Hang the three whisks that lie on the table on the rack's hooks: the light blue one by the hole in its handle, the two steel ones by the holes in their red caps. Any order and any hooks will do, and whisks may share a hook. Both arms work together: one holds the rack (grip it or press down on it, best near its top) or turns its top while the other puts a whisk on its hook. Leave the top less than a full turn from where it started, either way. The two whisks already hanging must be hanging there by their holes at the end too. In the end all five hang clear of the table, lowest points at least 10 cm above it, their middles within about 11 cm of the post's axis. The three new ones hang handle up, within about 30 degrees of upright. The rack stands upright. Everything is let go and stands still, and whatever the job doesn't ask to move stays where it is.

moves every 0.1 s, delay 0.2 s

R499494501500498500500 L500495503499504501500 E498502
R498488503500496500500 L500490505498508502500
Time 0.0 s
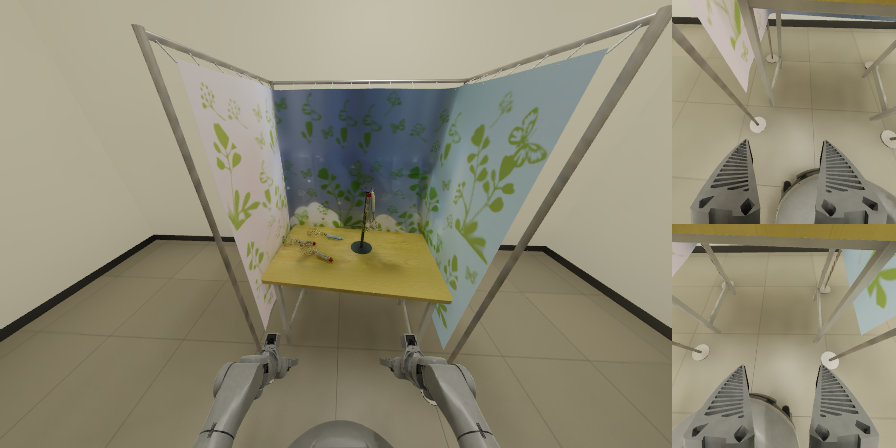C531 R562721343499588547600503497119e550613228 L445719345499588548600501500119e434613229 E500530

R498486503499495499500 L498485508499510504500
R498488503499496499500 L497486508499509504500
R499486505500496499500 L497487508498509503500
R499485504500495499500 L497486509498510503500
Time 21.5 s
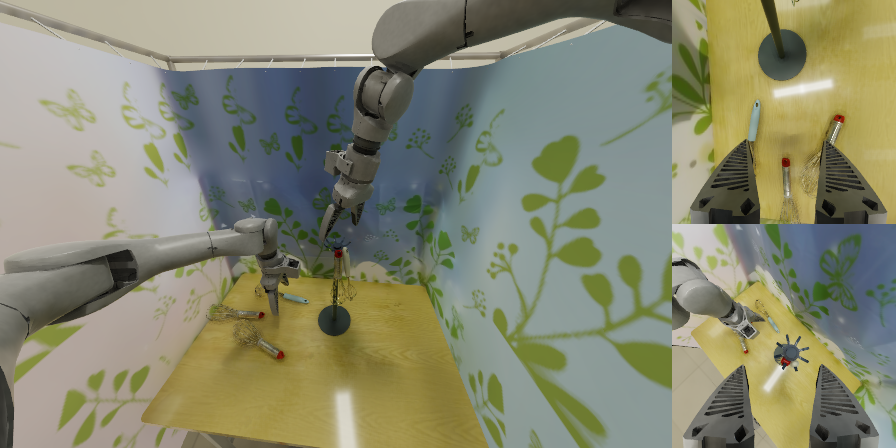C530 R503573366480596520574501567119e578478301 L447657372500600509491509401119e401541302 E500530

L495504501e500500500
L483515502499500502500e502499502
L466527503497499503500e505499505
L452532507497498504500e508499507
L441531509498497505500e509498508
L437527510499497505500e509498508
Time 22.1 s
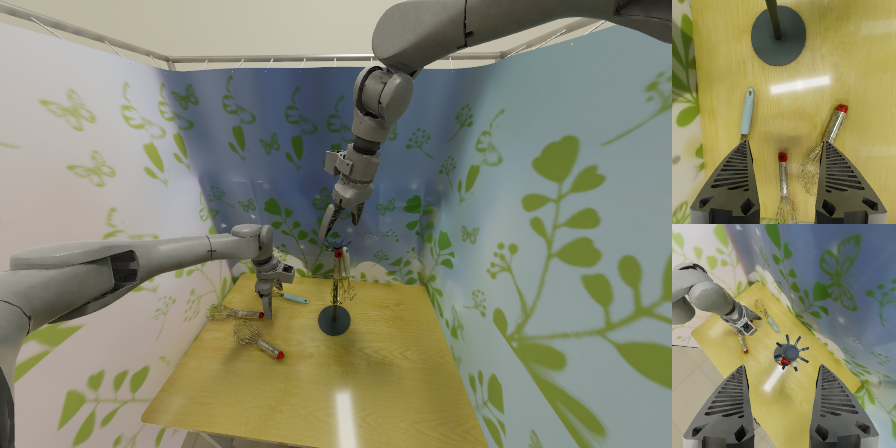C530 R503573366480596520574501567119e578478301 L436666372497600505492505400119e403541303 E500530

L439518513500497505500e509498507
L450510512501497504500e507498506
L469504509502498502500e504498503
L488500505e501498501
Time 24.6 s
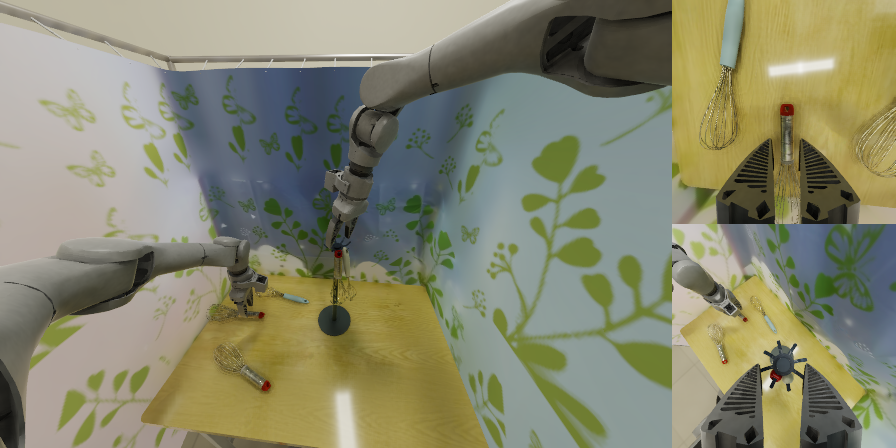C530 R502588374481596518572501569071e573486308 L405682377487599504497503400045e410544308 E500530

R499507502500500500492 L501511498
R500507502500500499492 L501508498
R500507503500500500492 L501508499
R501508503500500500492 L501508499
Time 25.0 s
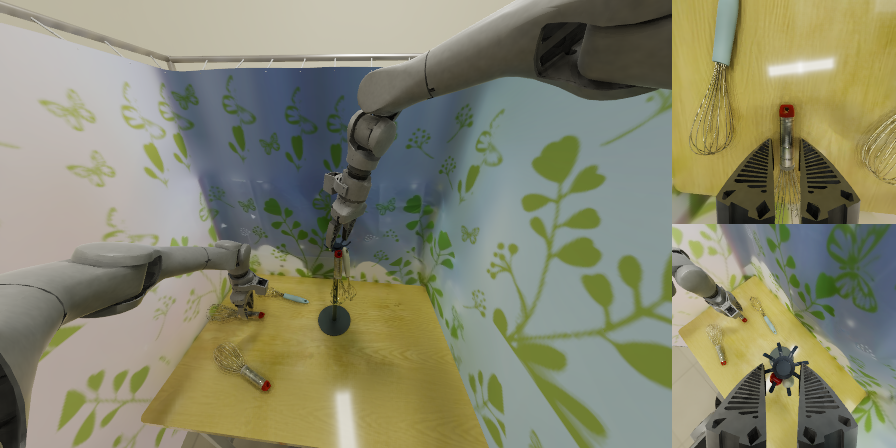C530 R501589375481596519572501569057e572487309 L405686377487599504497503400045e412546309 E500530

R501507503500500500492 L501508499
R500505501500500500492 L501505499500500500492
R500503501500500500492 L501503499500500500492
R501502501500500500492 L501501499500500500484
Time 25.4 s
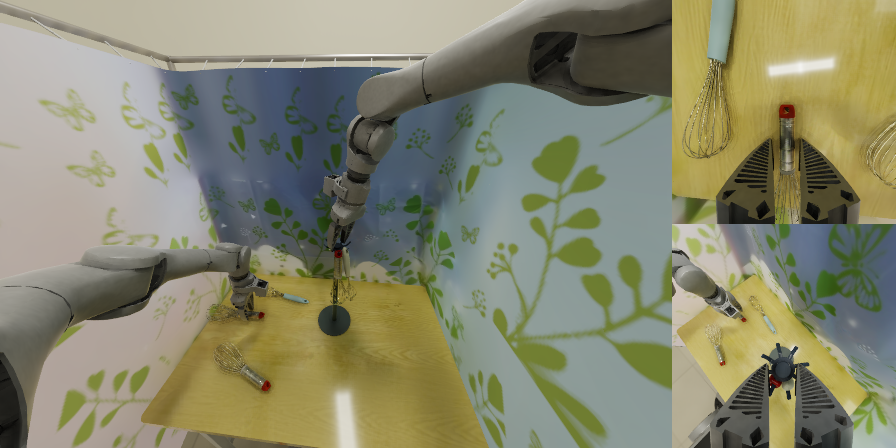C530 R501591375481596518572501570044e572488309 L405688377487599504497503400043e414548309 E500530

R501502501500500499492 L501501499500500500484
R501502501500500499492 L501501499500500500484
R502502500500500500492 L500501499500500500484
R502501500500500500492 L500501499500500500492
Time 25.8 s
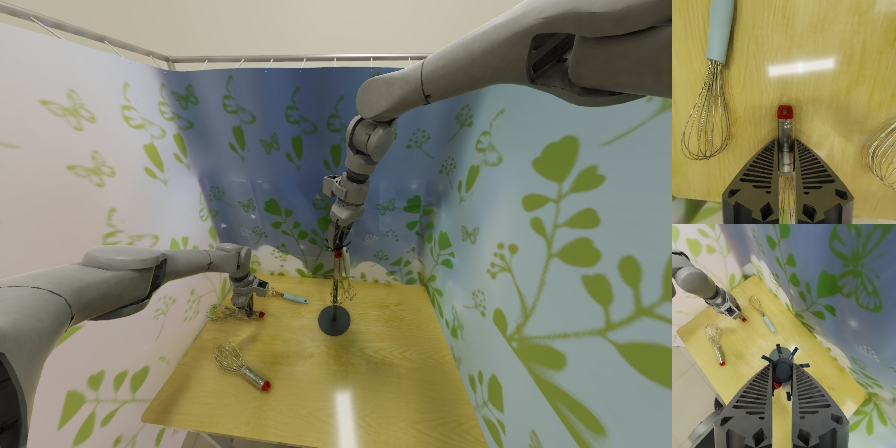C530 R501592376481596519572501570030e572488309 L405689377487599504497503400025e414548309 E500530

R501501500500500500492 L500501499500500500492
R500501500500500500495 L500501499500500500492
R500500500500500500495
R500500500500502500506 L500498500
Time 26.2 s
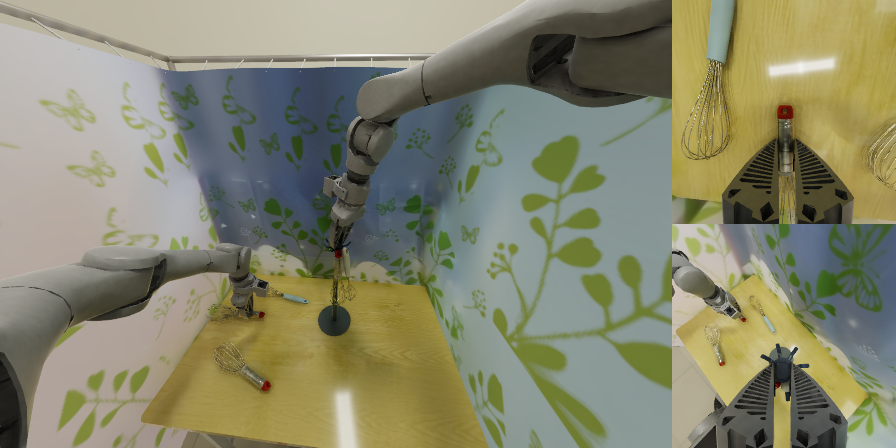C530 R501592376481596519572501570025e572488309 L405689377487599504497504400025e414548309 E500530

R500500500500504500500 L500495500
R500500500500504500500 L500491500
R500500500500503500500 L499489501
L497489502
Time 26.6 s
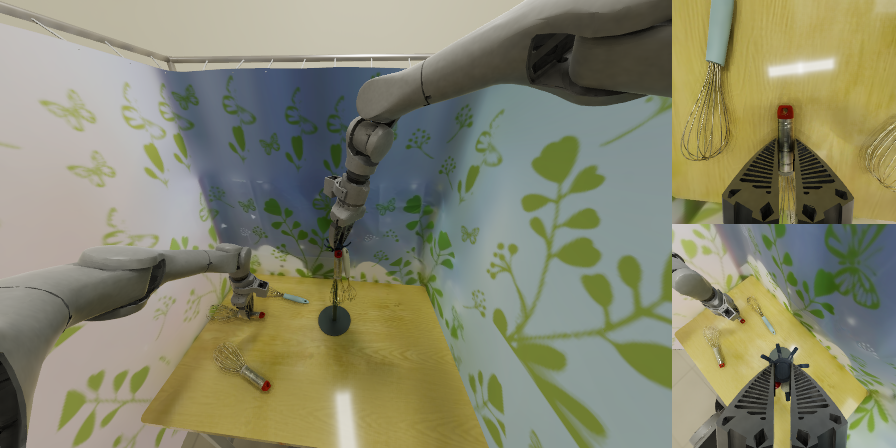C530 R501592376482596519574501567025e572488309 L406688377488599504497503400025e413547309 E500530

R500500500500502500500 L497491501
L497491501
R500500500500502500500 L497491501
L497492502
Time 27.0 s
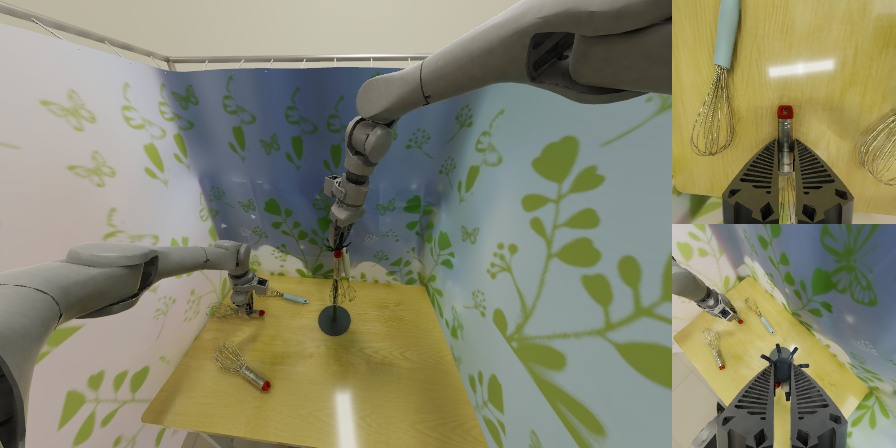C530 R501592376482596520576501565025e571487309 L406685377488599504497503400025e411545308 E500530

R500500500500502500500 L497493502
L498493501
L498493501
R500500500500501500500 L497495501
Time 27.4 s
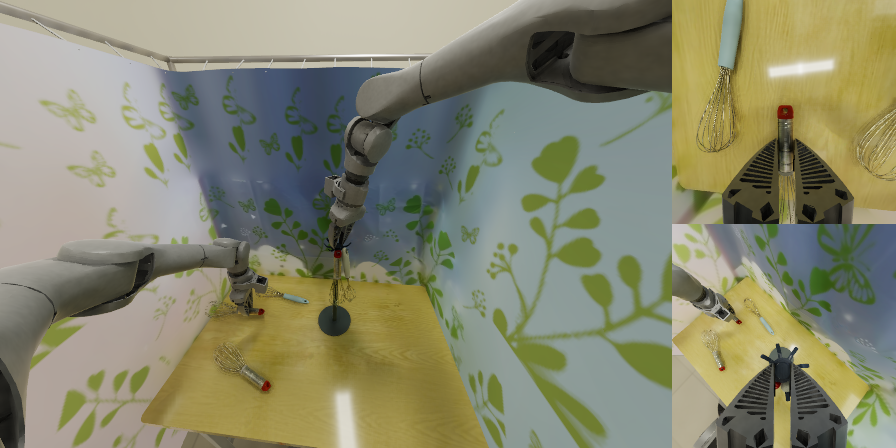C530 R501592376482596520578501563025e571487309 L406683377488599504497503400025e410544308 E500530

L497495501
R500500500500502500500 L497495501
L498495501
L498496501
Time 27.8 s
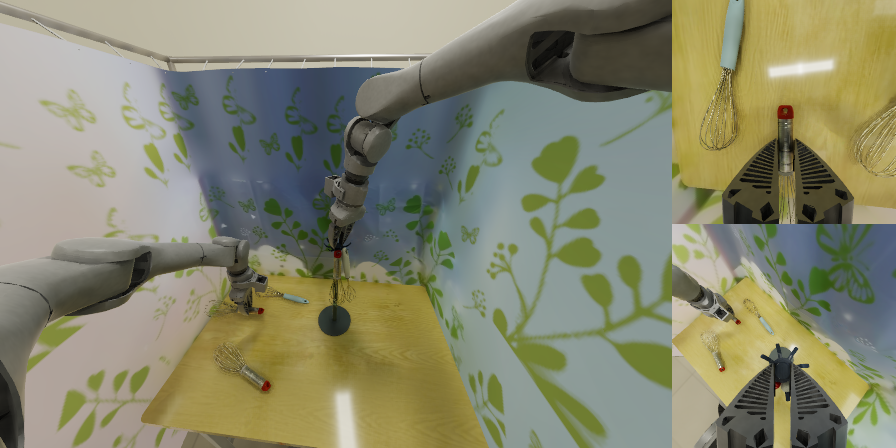C530 R501592376483596520578501562025e571487309 L406681377488599504497503400025e409543308 E500530

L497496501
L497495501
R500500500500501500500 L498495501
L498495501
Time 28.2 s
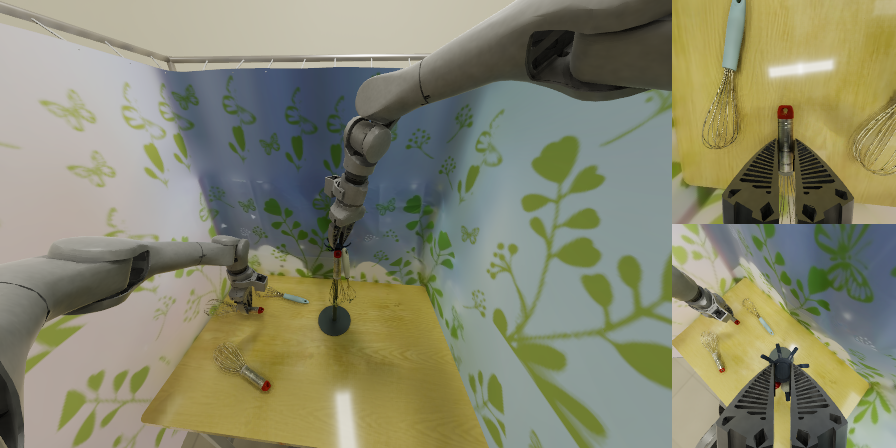C530 R501592376483596520579501562025e571487309 L406680377488599504497504400025e408542307 E500530

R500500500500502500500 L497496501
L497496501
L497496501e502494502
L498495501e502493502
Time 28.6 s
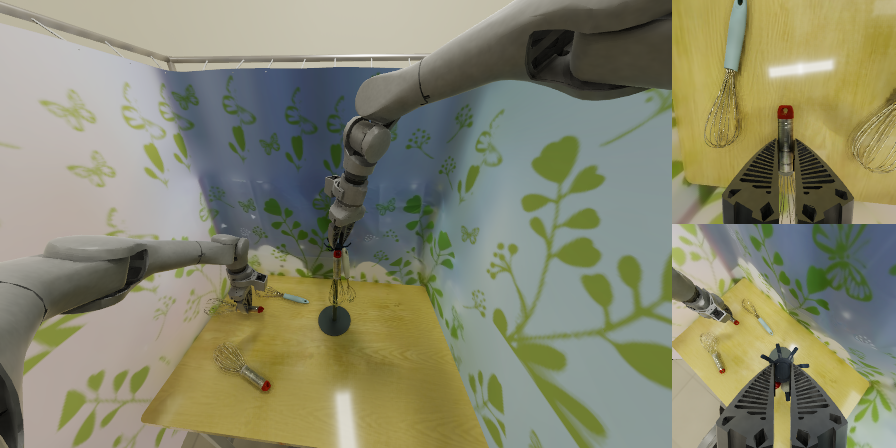C530 R501592376483596520580501560025e571486308 L406679377488599504497504400025e408541307 E500530

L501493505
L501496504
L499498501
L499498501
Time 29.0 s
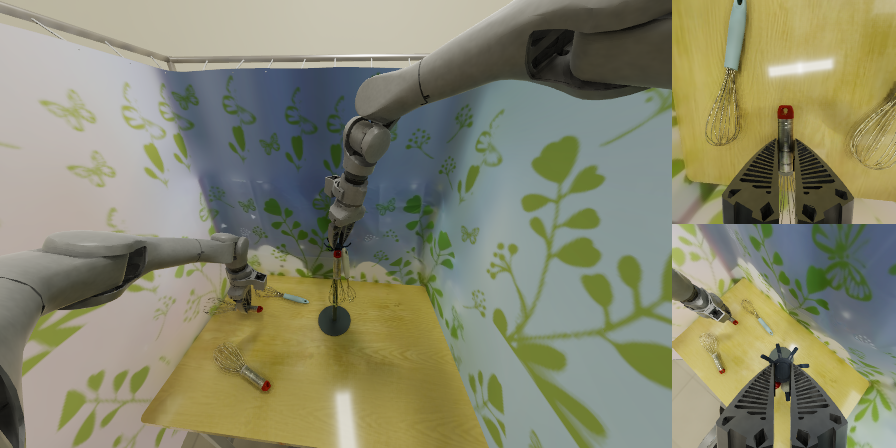C530 R501592376483596521580501560025e571486308 L405678377487599504497503400025e408539308 E500530

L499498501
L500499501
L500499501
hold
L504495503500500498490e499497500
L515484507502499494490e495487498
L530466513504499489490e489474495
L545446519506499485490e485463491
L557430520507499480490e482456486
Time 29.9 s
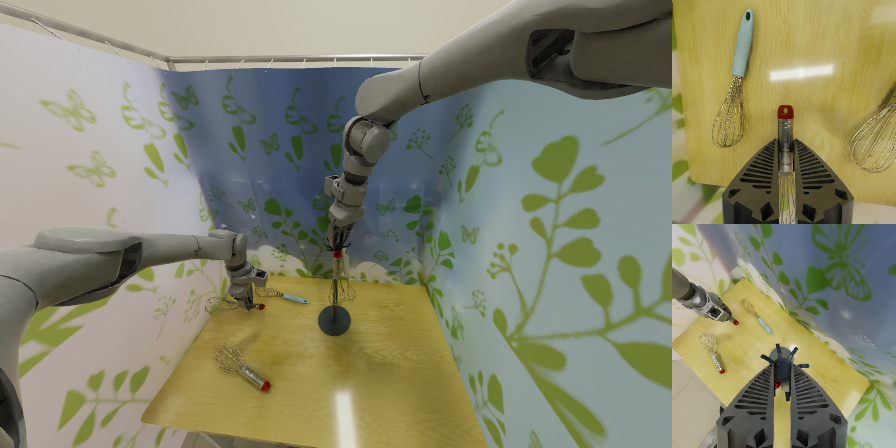C530 R501592376483596521580501560025e571486308 L410674378493600505499505400025e406536307 E500530

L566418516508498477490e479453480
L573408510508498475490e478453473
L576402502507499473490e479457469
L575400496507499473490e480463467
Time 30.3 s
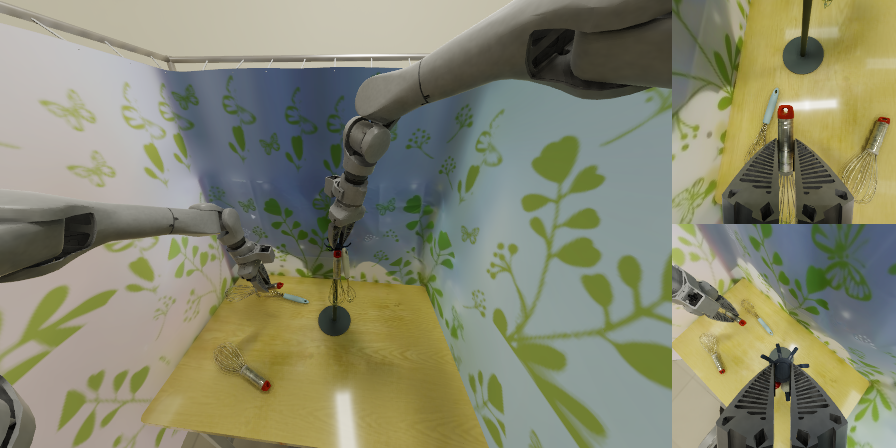C530 R501592376483596521580501560025e571486308 L434648382522597512505512401025e399520301 E500530

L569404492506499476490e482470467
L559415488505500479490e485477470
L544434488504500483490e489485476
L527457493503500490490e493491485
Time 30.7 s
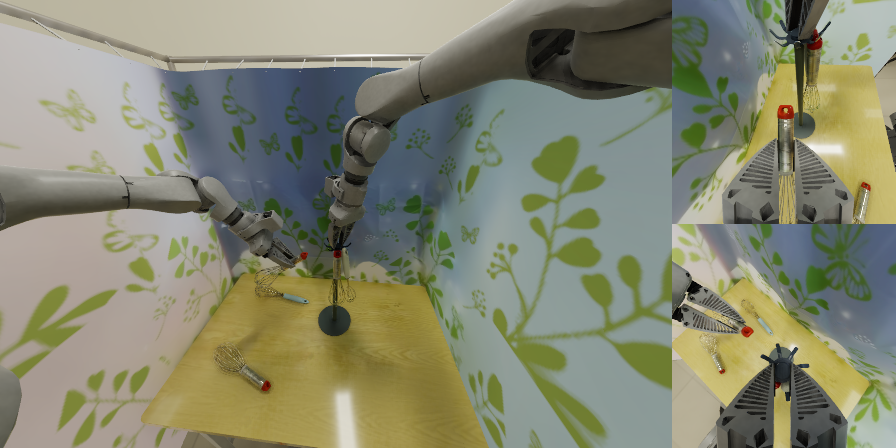C530 R501592376483596521580501560025e571486308 L464611378555581519512515402025e392506289 E500530

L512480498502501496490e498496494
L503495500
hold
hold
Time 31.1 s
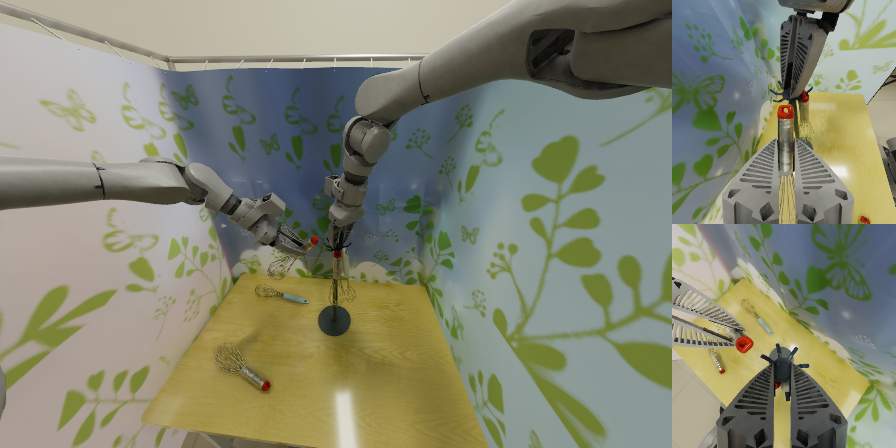C530 R501592376483596521580501560025e571486308 L474597375565573521514516402025e389502283 E500530

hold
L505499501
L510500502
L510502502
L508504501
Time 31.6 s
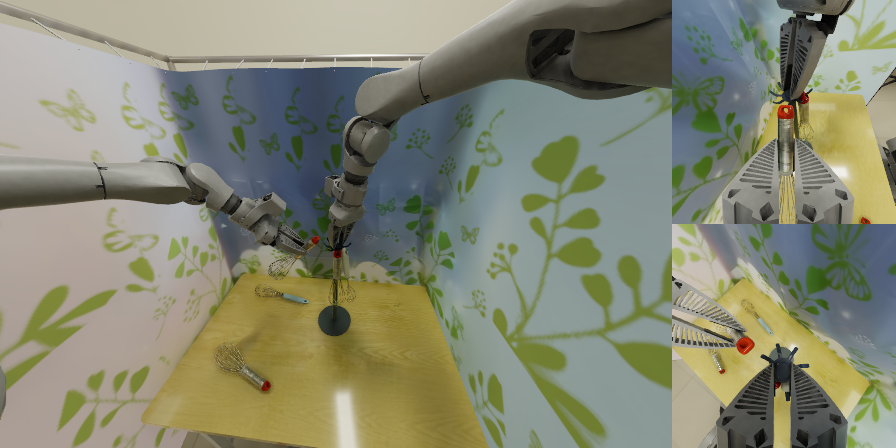C530 R501592376483596521580501560025e571486308 L475597375565573521513516402025e390502284 E500530

L507505499
L506505499
L505505499
L505505499
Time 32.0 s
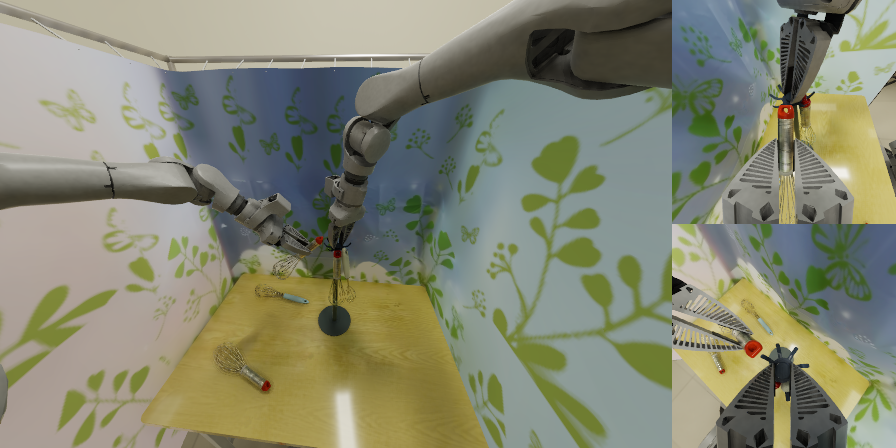C530 R501592376483596521580501560025e571486308 L478598376565573521513516402025e391502285 E500530

L506506499500500499490
L506506499500500498490
L507506499500500496490
L506506500500500496490
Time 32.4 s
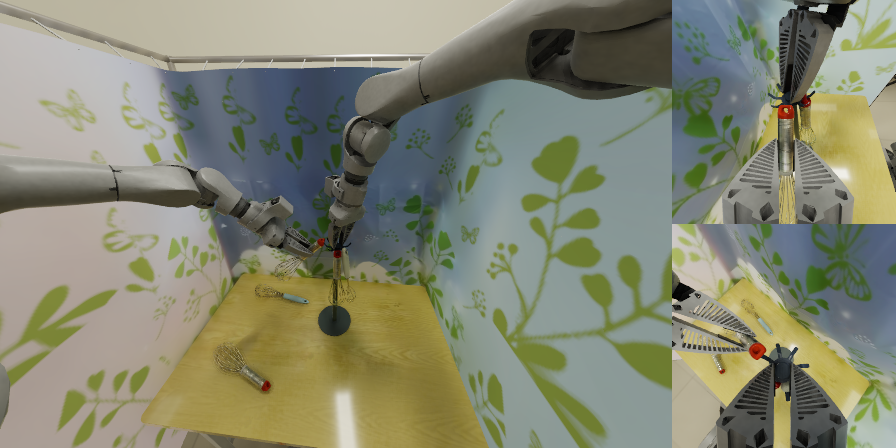C530 R501592376483596521580501560025e571486308 L479600376565573521514516402025e391503286 E500530

L505507501500500494490
L506506501500500492490
L505505500500499493490
L504504500500499493490
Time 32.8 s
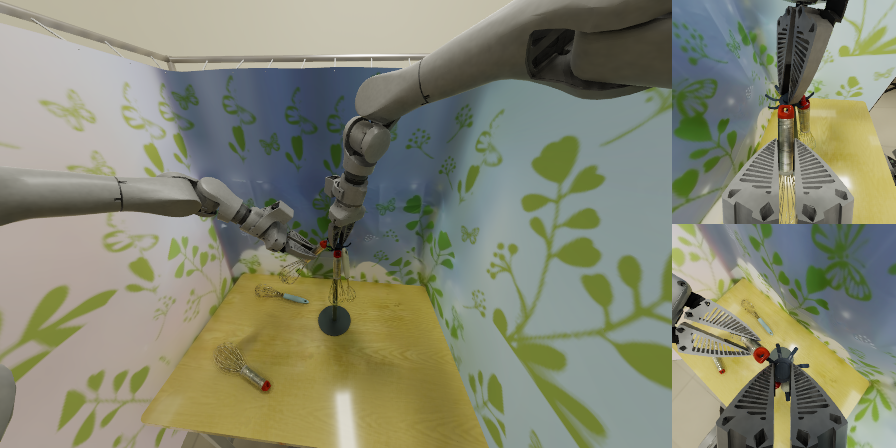C530 R501592376483596521580501560025e571486308 L482602375570568521514515402025e391506287 E500530

L505503500500500492490
L505504500500500491490
L504503500500500492490
L504503500500500493490e503507506
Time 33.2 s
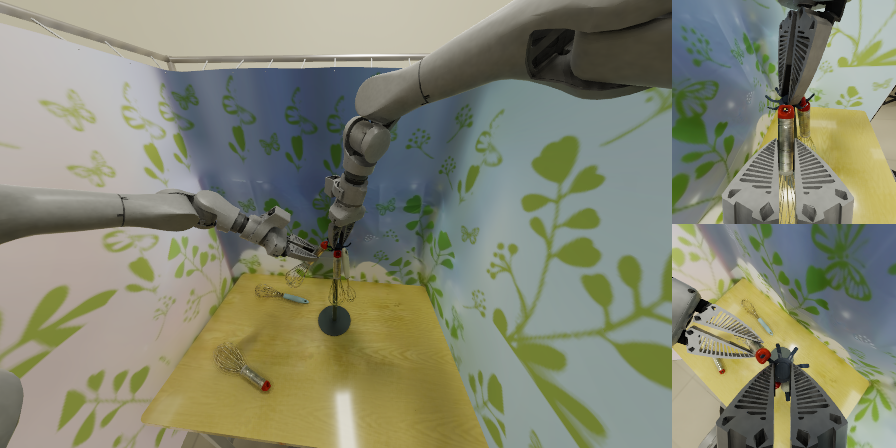C530 R501592376483596521580501560025e571486308 L484603375577560521516513402025e390511288 E500530

L504502500500500494490e503506506
L504501501500500495490
L503502500500500495490
L503502500500500495490
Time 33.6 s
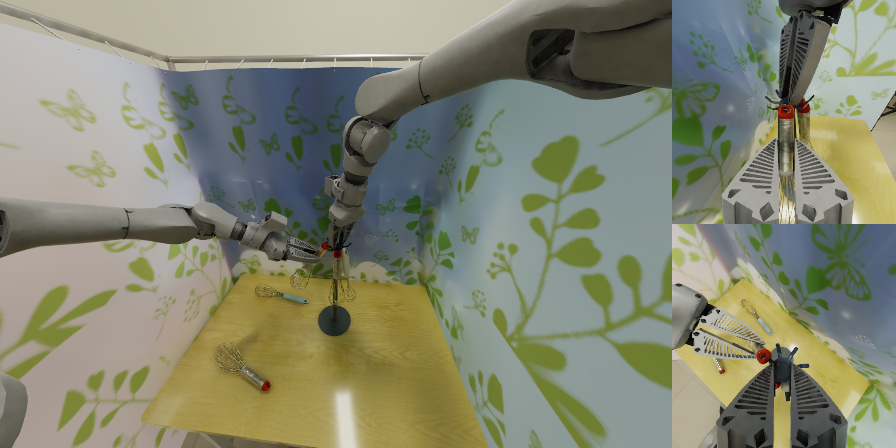C530 R501592376483596521580501560025e571486308 L485604375582553521518512402025e391514290 E500530

L503502500500500496490
L503502500
L503502500500500497490
L503502500500500496490
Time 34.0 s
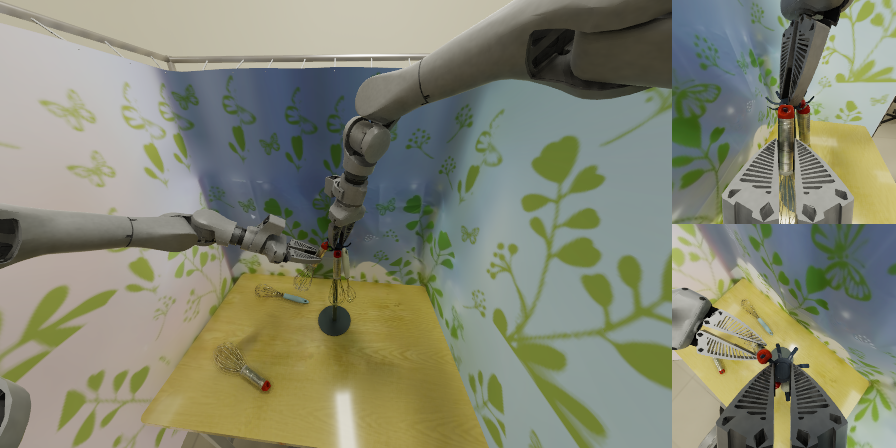C530 R501592376483596521580501560025e571486308 L486605375585548521519511402025e391517291 E500530

L502502500500500496490
L502502500500500496490
L502502500500500496490
L503503500500500496490
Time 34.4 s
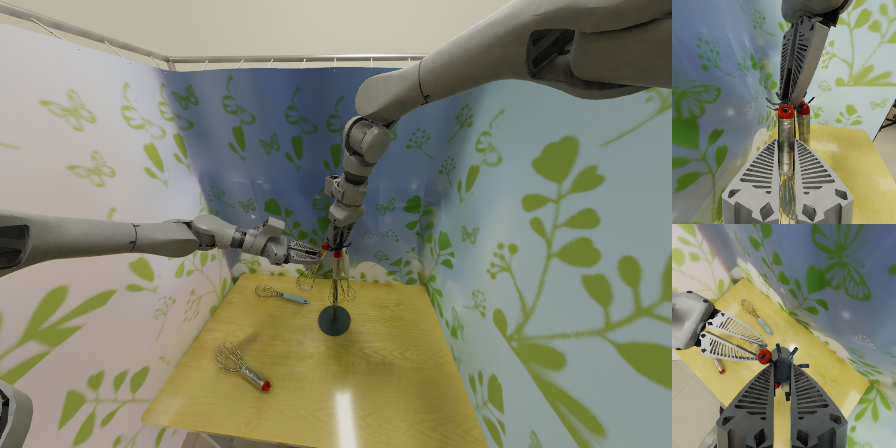C530 R501592376483596521580501560025e571486308 L487606375587544521519510402025e392520293 E500530

L503503500500500496490
L502503500500500496490
L501502500
hold
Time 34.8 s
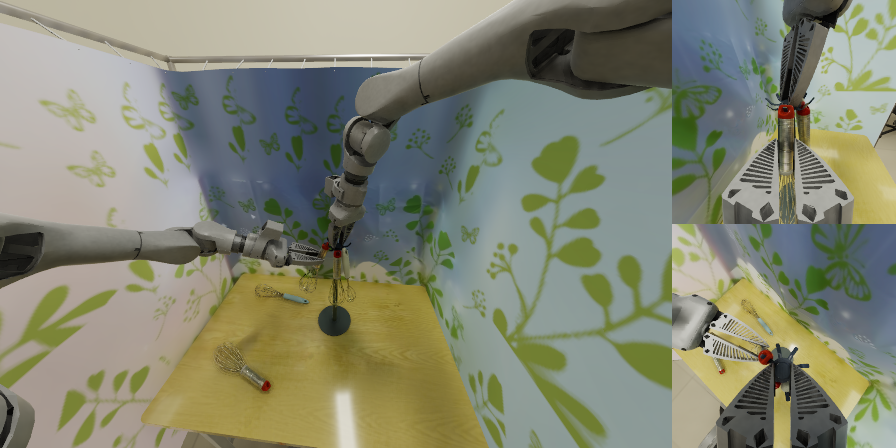C530 R501592376483596521580501560025e571486308 L488606376590539521520509402025e393523294 E500530

hold
hold
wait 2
L500500500500500500514
L500500500500500500513
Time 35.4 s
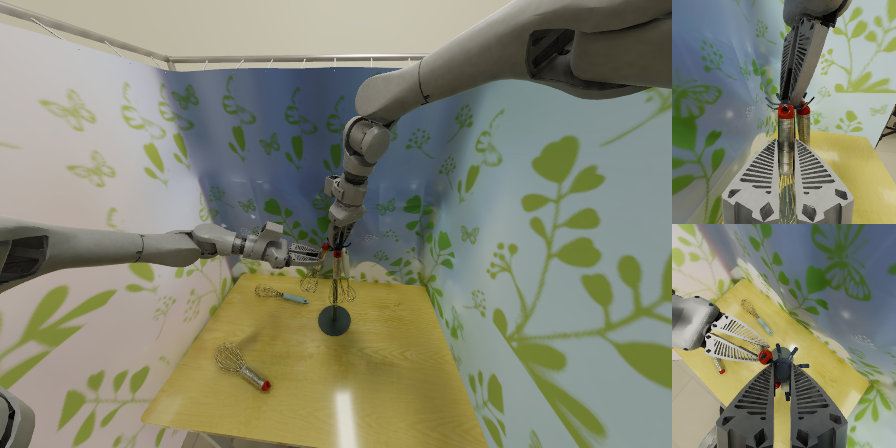C530 R501592376483596521580501560025e571486308 L488607376590537521520508402025e393524295 E500530

L500500500500500500510
hold
hold
hold
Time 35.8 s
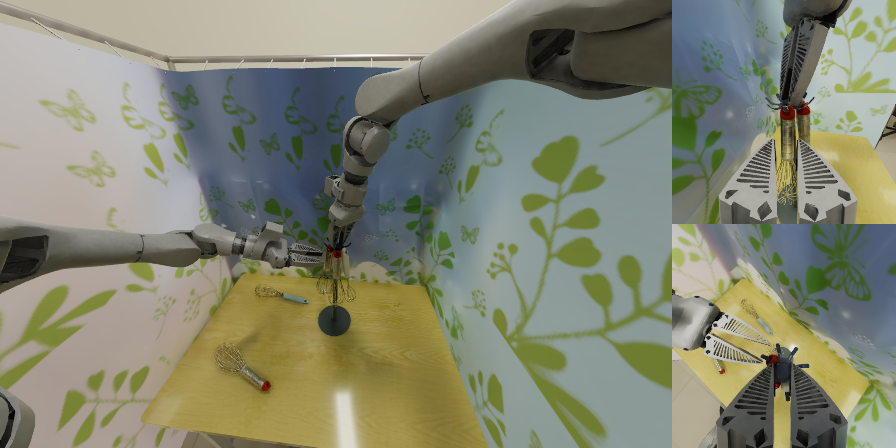C530 R501592376483596521580501560025e571486308 L488607376590537521520509402036e393524294 E500530

L496498499
L493497498
L491496498
L490495497499500505516
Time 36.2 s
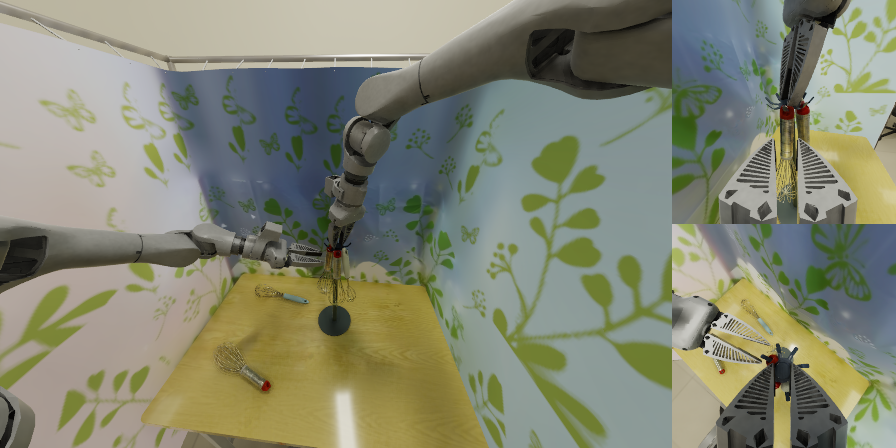C530 R501592376483596521580501560025e571486308 L487606375590537521520508402036e392523294 E500530

L489495496498500509516
L488491498498499513508
L487491498498498515500
L488489500498498516500
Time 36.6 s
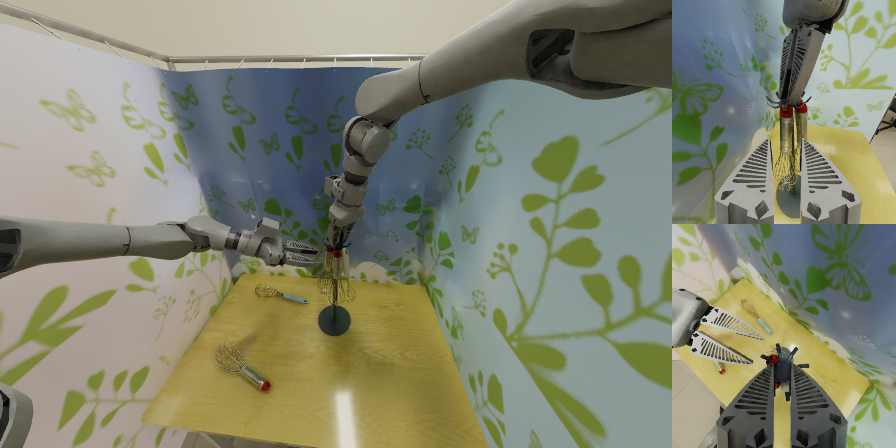C530 R501592376483596521580501560025e571486308 L483605374587545521519508402050e390519290 E500530

L488489500497499516500
L492493500499500510500
L497497500500500504500
L499502499
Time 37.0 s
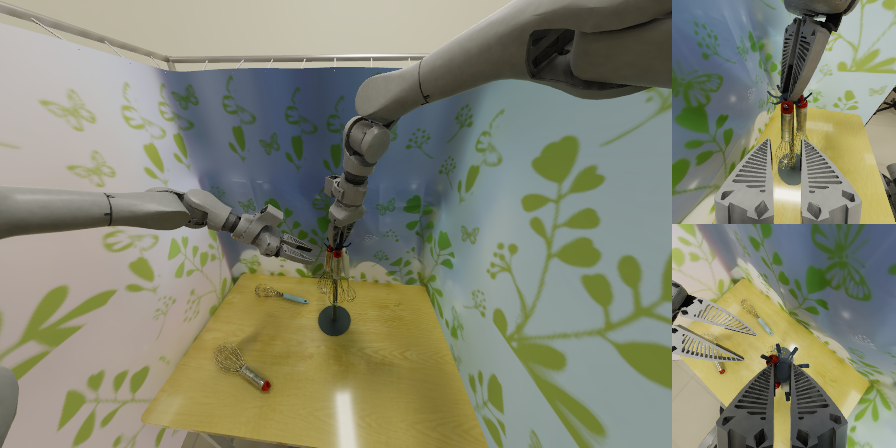C530 R501592376483596521580501560025e571486308 L479601373576562520520508402050e389509285 E500530

hold
hold
hold
L500516492499502504500e502500504
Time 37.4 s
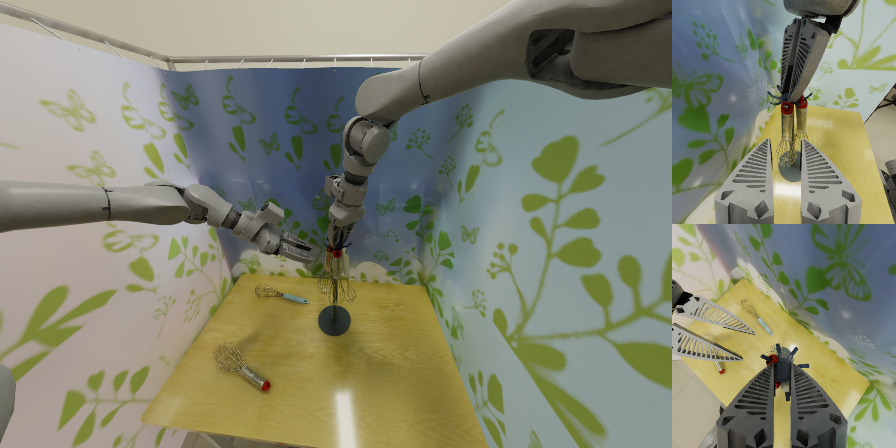C530 R501592376483596521580501560025e571486308 L478601373574564520519508402050e389508285 E500530

L498555471494506513500e510500515
L490598443489512525500e521501529
L473625419487519535500e532504540
L451628408489524541500e541508546
L431611413492527542500e547512545
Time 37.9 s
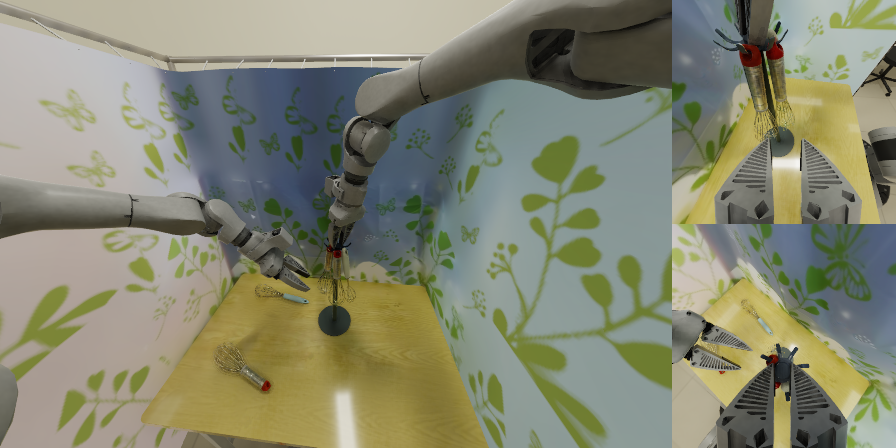C530 R501592376483596521580501560025e571486308 L474629358557582505507502400050e395508292 E500530

L423584429496529539500e549515540
L428558452500529533500e546516533
L445536472502525524500e538515524
L468518486501516514500e525510514
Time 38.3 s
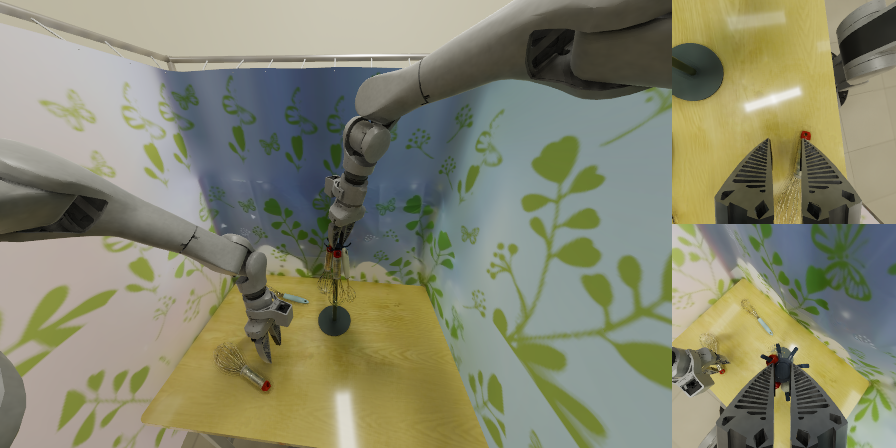C530 R501592376483596521580501560025e571486308 L445670327501599487472488405050e411512308 E500530

L489507494500506505500e511504506
L498502498
L500501498
L500501498
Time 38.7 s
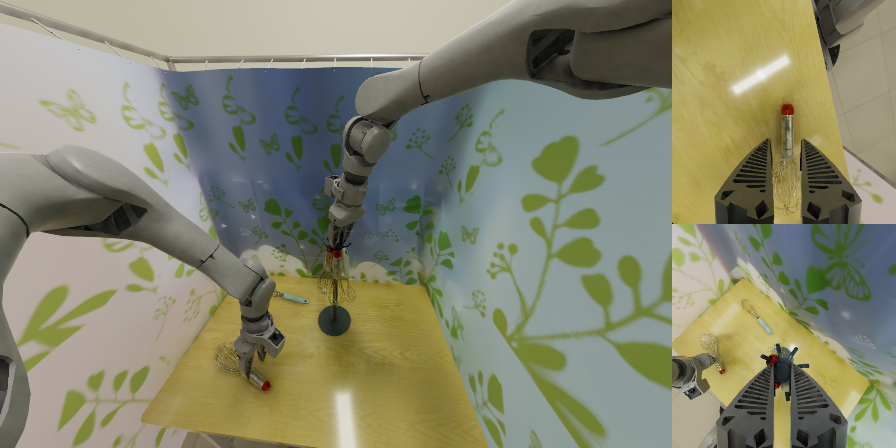C530 R501592376483596521580501560025e571486308 L434677322481598490458483411050e421515314 E500530

L500501498
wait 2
L499506497500500500495
L498511495500499500495
L497510495
L496511498
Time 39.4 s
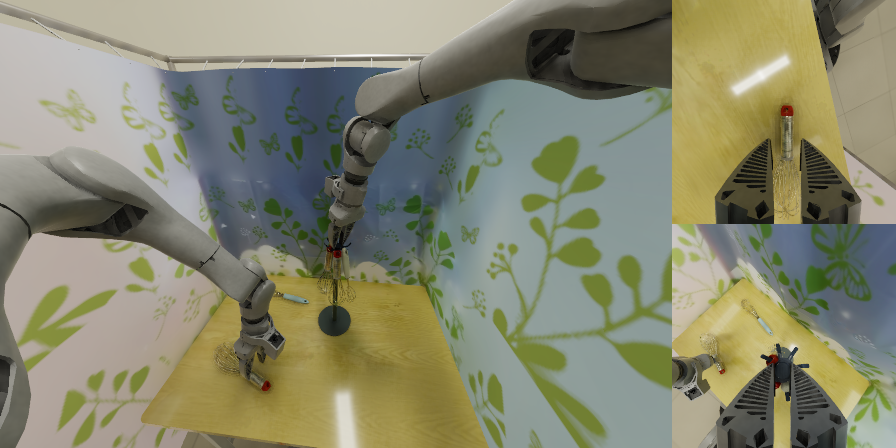C530 R501592376483596521580501560025e571486308 L434678321482598490457483411047e421516314 E500530

L496513499
L497510499
L498510500
L498513501
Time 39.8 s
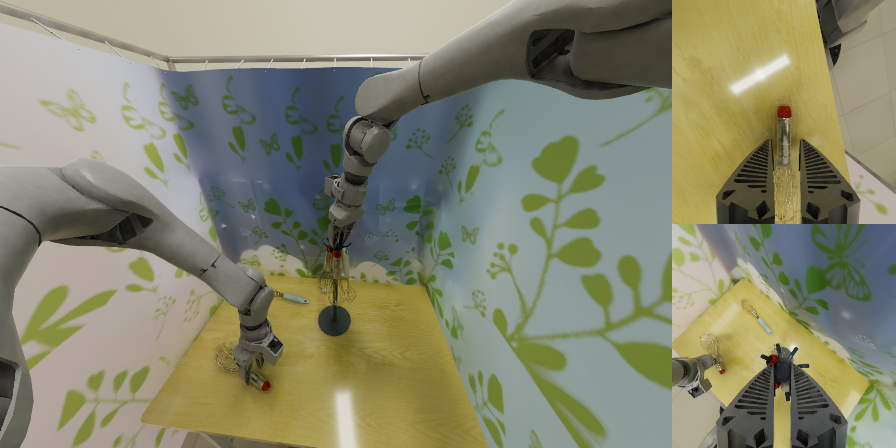C530 R501592376483596521580501560025e571486308 L432683320481598490459483411046e421520315 E500530

L499512501
L499509501
L500507502
L501506502
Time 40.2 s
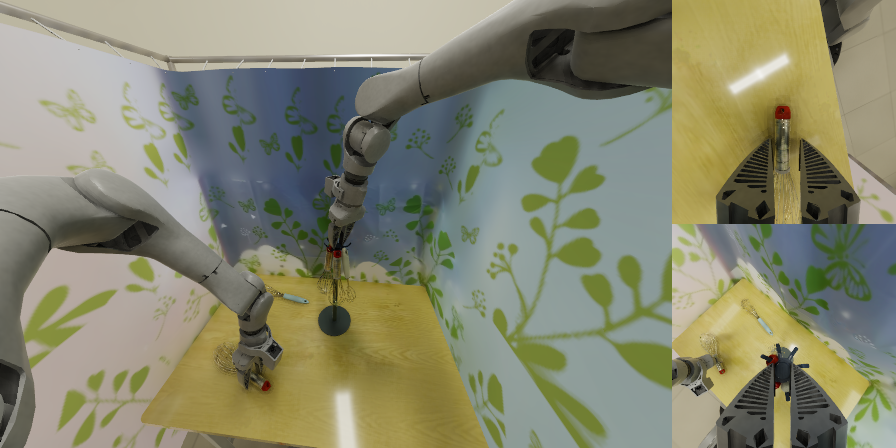C530 R501592376483596521580501560025e571486308 L431687319481598489459482411046e421524315 E500530

L501504502500500500492e496506499
L501501503500500500492e496504498
L498501501500500500484
L499500503501500500484
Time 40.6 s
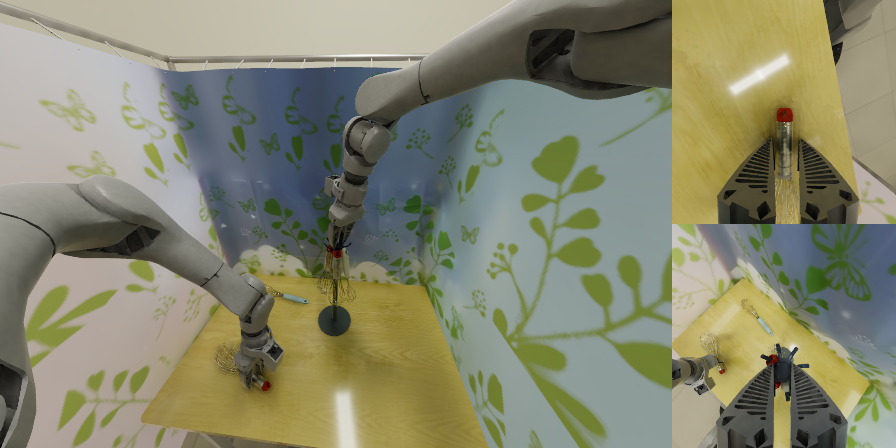C530 R501592376483596521580501560025e571486308 L432689319481598489459482411037e421526315 E500530

L499500502500500500484
L499500502500500500484
L500500502500500500485
L501500501500500500492
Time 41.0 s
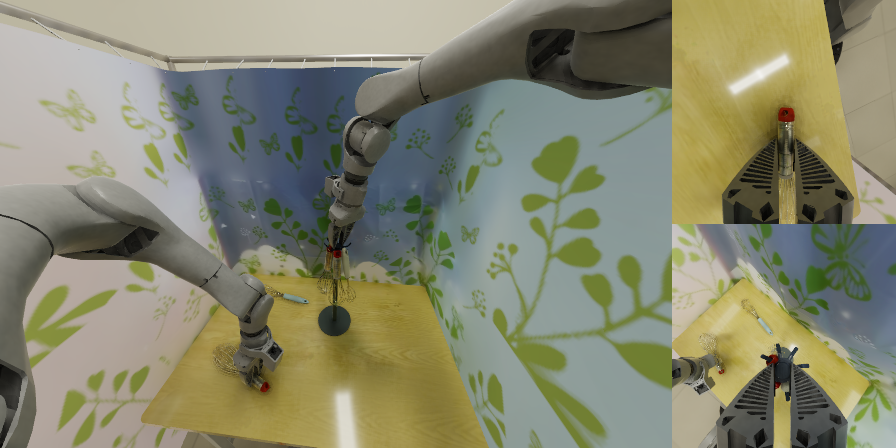C530 R501592376483596521580501560025e571486308 L431689319481598489459482411025e420526315 E500530

L501500501500500500492
R500500500500494500500 L500497501500500500492
R499500500500486500500 L500495500
R500501499500484500500 L500494500
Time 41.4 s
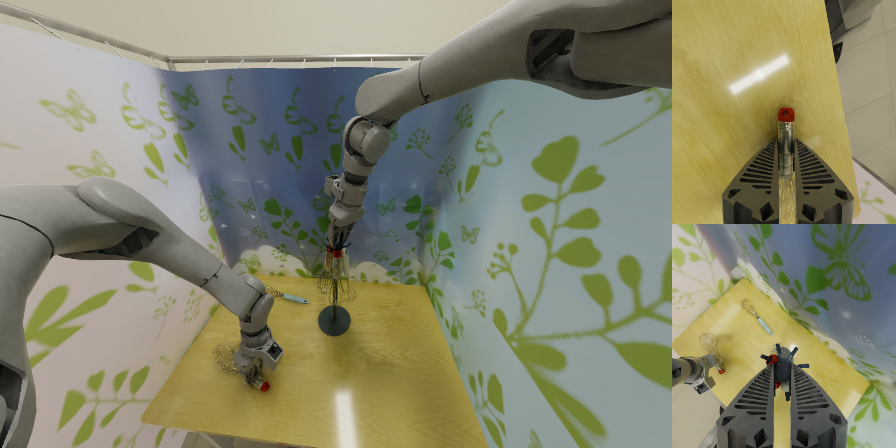C530 R501592376483596520579501561025e571487309 L431689319481598489459482411025e420526315 E500530

R500501499500484500500 L499493500
R499500499500484500500 L499493500
R499501498500484500500 L499493500
R499501498500484500500 L498494499
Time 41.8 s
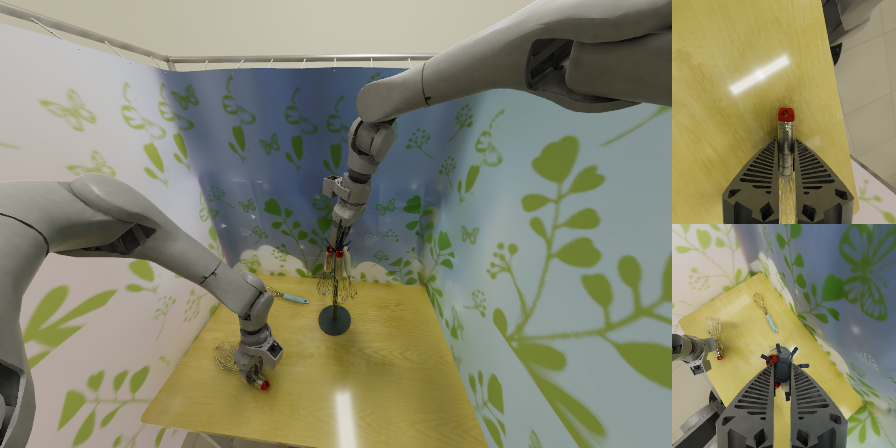C530 R501592376480596517563500578025e573490310 L432687320482598489459483411025e420524315 E500530

R498500499500483500500 L498494499
R497500498499483500500 L498493499
R497501498499483500500 L498493500
R497501499500483500500 L499493500
